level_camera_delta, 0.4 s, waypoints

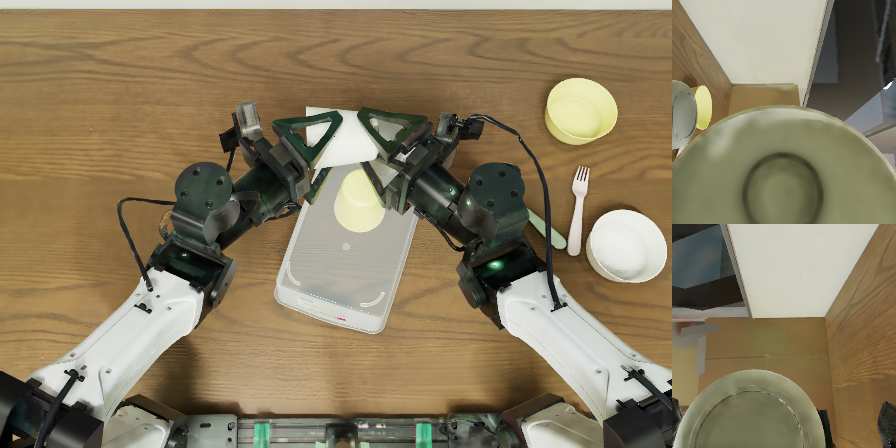R 43 627 325, -73 6 68, 4 100 -5, 92. L 0 616 321, 75 3 66, 1 -100 4, 75. Camera 889, 1 95 32, 100 -1 0

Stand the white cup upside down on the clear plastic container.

R497485503504499502492 L497496502501497500495
